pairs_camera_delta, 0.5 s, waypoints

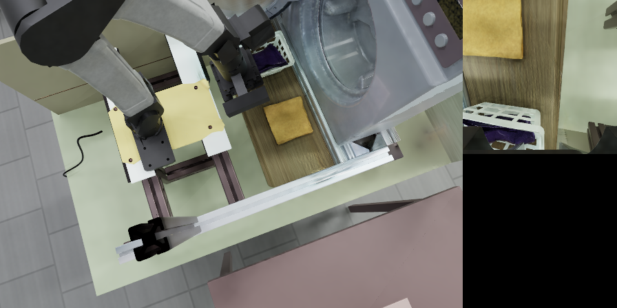R 11 -209 716, 23 13 97, -92 37 17, 44. Camera 718, 0 -20 -98

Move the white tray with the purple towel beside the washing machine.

position x=-5 y=-4 z=-59 rotation rx=+0.2 ry=+0.0 rz=-0.1 grip=+1
